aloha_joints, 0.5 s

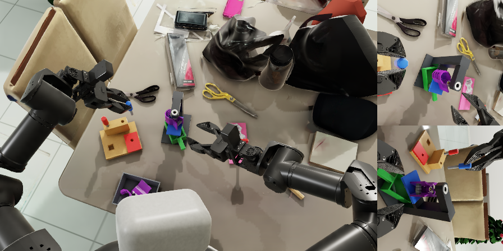R joints -95 -57 128 -113 -75 -11 -4, 489 -47 130, 51 75 -42, 82 -57 0, 55. L joints -59 50 -45 -97 19 54 -69, 547 183 192, 18 -60 -78, -95 -31 1, 19. Camera 32 -48 1164, 42 2 -91, 7 -100 1
[-1.038, 0.867, -0.777, -1.701, 0.324, 0.947, -1.206, 0.20, -1.657, -0.991, 2.241, -1.967, -1.310, -0.193, -0.068, 0.60]

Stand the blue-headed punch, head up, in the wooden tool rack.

[-0.939, 0.951, -0.714, -1.758, 0.339, 0.959, -1.150, 0.00, -1.657, -0.991, 2.241, -1.967, -1.310, -0.193, -0.068, 0.58]
